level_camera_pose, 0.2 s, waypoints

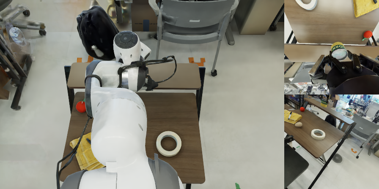R -53 827 564, -1 97 23, -100 1 -6, 64. Camera 1034, -1 86 51, 100 1 0
R487707391499597523400501494064

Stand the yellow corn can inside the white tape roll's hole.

R493709382499598520400500496024
